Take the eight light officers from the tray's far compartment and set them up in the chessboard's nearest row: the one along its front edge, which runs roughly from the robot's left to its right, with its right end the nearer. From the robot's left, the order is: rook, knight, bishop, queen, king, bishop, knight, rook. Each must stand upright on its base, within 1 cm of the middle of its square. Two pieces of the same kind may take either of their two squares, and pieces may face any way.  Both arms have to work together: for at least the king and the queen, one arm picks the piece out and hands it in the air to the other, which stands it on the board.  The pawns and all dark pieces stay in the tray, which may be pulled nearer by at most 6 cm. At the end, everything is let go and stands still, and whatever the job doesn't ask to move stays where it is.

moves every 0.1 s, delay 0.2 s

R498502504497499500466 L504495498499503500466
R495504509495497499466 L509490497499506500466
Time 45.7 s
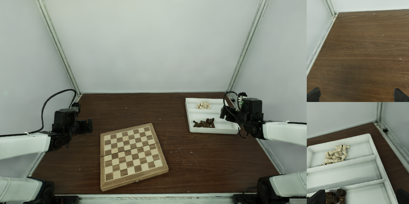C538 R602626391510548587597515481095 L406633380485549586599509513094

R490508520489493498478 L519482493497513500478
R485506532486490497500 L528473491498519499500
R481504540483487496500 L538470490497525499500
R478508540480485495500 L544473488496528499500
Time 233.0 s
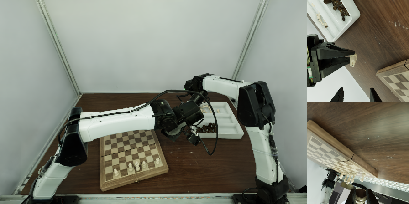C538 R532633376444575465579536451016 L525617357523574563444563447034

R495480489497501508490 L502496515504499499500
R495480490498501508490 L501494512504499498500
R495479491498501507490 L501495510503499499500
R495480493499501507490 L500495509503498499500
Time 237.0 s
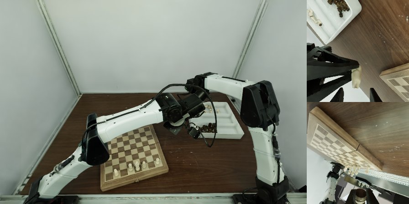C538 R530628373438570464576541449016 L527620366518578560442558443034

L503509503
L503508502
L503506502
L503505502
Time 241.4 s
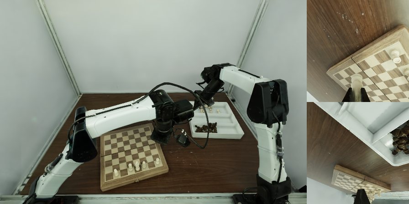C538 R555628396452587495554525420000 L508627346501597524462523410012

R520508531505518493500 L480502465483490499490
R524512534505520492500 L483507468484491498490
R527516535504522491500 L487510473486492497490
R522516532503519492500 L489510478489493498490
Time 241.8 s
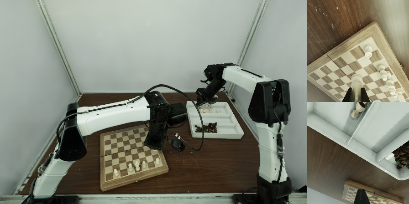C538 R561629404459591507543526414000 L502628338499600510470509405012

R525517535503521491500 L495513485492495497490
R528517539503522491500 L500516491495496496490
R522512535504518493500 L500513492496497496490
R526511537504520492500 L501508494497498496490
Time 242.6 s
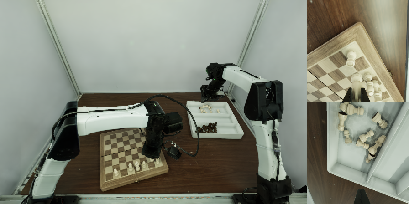C538 R575633420480595524517528405000 L499638333498600500476500403012

R524512528502518492500 L498495494498499498490
R519512521501514494500 L497495494498499498490
R516515514500512495500 L497495494497499498490
R514515510499510496500 L497496494
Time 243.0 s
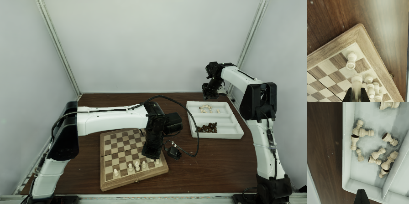C538 R580635427491595530505530405000 L499638333499600501476500403012

R512514512500509497500 L498497496
R511515512500508497500 L499499498
R511515510500507497500
R508515509500506498500 L500502500
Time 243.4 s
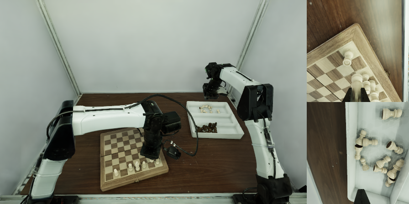C538 R583637430496595530500530405000 L498636331501600499476499403012

R507515509500505499500 L500502500
R505515510501504499500 L500502500
R505512510501503499500 L500502500
R504510510502503499500 L500502500
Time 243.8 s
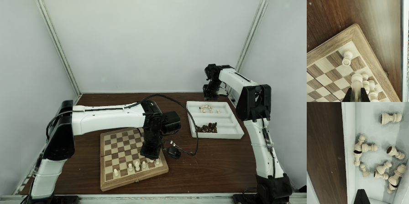C538 R584640430499596529498529404000 L498636331501600498477499403012

R504508509501503500500 L500502500
R504507509502503500500 L500502500
R504508508501503500500 L500502500
R504508507501503500500
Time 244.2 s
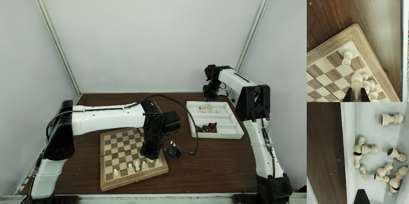C538 R584641431499596529498529404000 L498636331501600498477499403012

R503508506
R502505505
R501500504
R500497503
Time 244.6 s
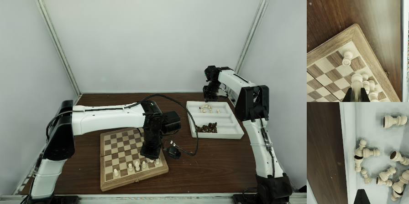C538 R585643432500596529496529404000 L498636331501600498477499403012

R500497502
hold
hold
hold
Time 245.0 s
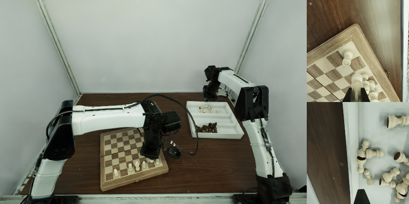C538 R585643433500595530495530405000 L498636331501600498477499403012

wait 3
R501500499 L499503500
R503501500 L499505501500500499490
R505504502 L499509501
R506507503 L500511501499500497490
R504511504 L502510502500500495490
R501514505 L503510503500500495490
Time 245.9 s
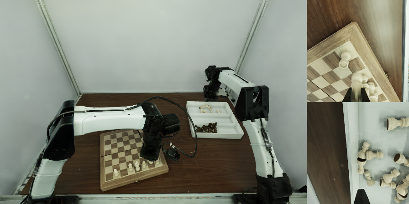C538 R586643433500595530494530405000 L497639331500600498477498403012

R499516504 L505505503500500494490
R498516503 L507501503500500494490
R498516501 L506498502500501494490
R498519499 L505497501500501495490
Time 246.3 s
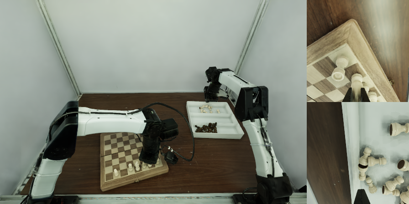C538 R588645434500595531493531405000 L496646331500600497478497403012

R499520497 L505497501500501495490
R499518497 L505497501500501496490
R498515498 L505497501500501496490
R498512498 L505497502500501496490
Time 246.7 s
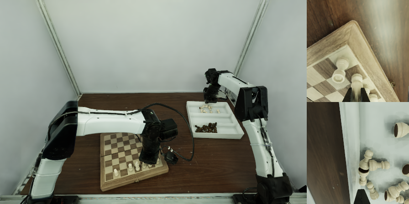C538 R587648435500595531493531405000 L496646331501600497478498403011

R499509501 L505497501500501496490
R499509502 L505497501500501496490
R499510503 L505497501500501497490
R499507503 L505497501500501497490
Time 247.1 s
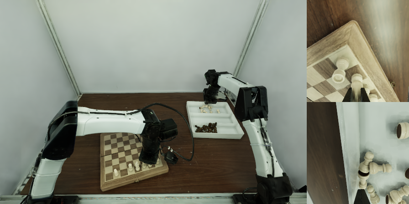C538 R587650435500595532493532405000 L496646331501600497478498403011

R499504500 L505497501
R499502497 L505497501
R499502497 L504497501
R499503497 L502497501
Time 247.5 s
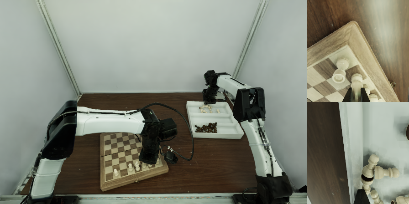C538 R587652437500595532493532405000 L497646331503600497478498403011

R499503497 L498498500
R499503497 L496498499
R499503497 L495498499
R499502498 L495498499
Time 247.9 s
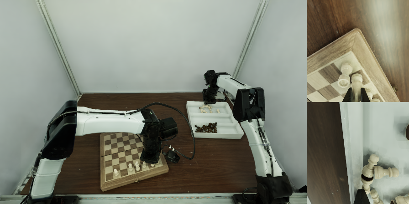C538 R587652437500595531494531405000 L499646332506600498477499403011

L495498499
L496498499
L497498500500500501504
L499498500
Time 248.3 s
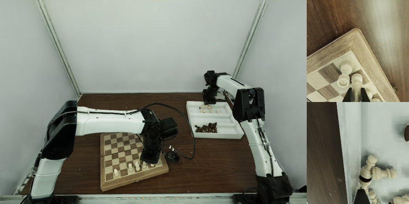C538 R587652436500595530495530405000 L498646332505600497477499403011

L500498501
L501498501501500500490
L501498501
L501498501501500499504
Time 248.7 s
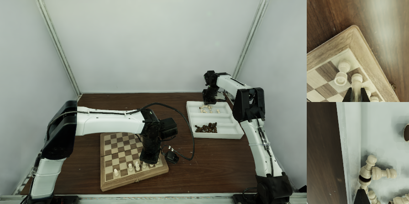C538 R587652436500595530495530405000 L498646331504600497477498403011

L502498501
L502498501
L501498501501500499490
hold
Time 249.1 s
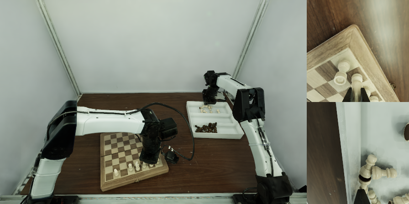C538 R587652436500595530495530405000 L497646331504600497477498403011

L500499501500500500504
hold
hold
L500501500500500500490
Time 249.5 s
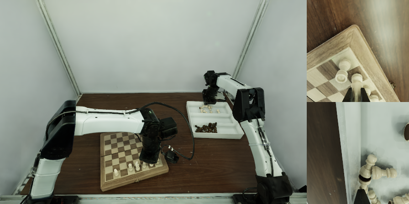C538 R587652436500595530495530405000 L497645331504600497477498403011

R500501500 L500501500500500500514
R500503500 L500501500500500500511
R501506500 L500501500500500500510
R501510500
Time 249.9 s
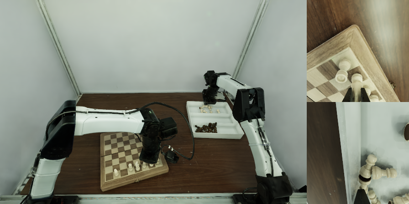C538 R587652436500595530495530405000 L497645331504600497477498403017

R501512500 L500500500
R501512500 L500498500
R501508500 L500492500
R501508500 L500487500
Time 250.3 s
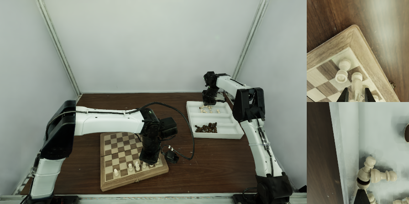C538 R587654436500595530495530405000 L497645331504600497477498403022

R502508499 L501484500
R503507499 L501483500
R503507499 L499484500
R502507499 L498485500
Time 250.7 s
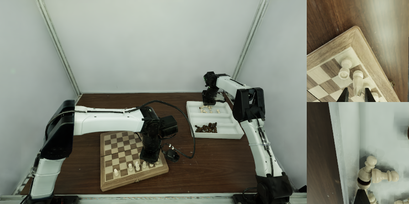C538 R587654436499595530495530405000 L498643332505600497477499403022

R502507499 L499485500
R502507499 L499486500
R502507499 L499488500
R503507499 L499490499
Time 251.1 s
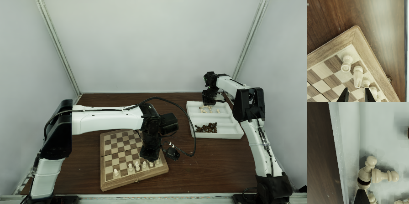C538 R587654436499595530495530405000 L498640332505600497477499403022

R503507499 L499492500
R502507499 L500493500
R503507499 L500495500
R502507499 L500495500
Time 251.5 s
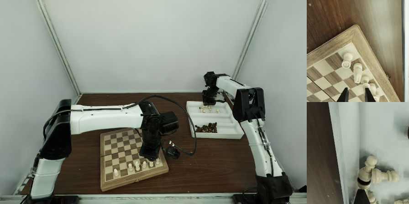C538 R587654436499595530495530405000 L498638332504600497477498403022

R502507499 L501495500
R502507499 L501496500
R503507499 L501497500
R503507499
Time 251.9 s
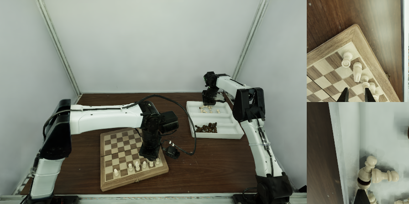C538 R587654436499595530495530405000 L498637332504600497477498403022

R503507499
R503507499
R503507499
R502508498
R502508498
R502508496
R502508494
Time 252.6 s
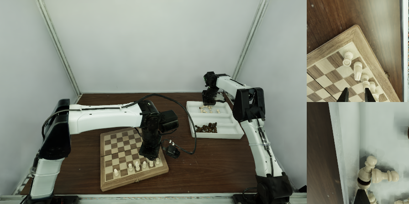C538 R587654436499595531495530405000 L498637332505600497477499403022

R502509492
R502509490
R502509487498501498500
R502509485497501498500
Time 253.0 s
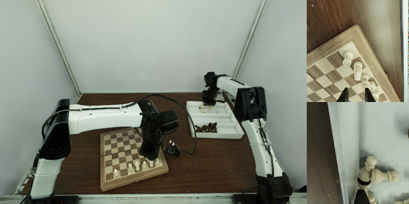C538 R587654436498595532495532406000 L498637332505600497477499403022

R502509484496501498500
R503509482495502498500
R503509482494502498500
R503509482494502498500
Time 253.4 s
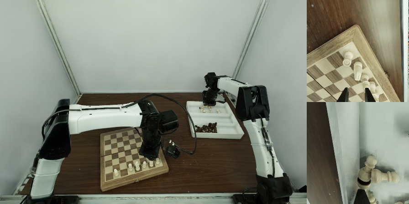C538 R587654436498594535495535406000 L498637332505600497477499403022

R503509483494501498500
R503509482493501498500
R504509482493502498500
R503509482493502498500
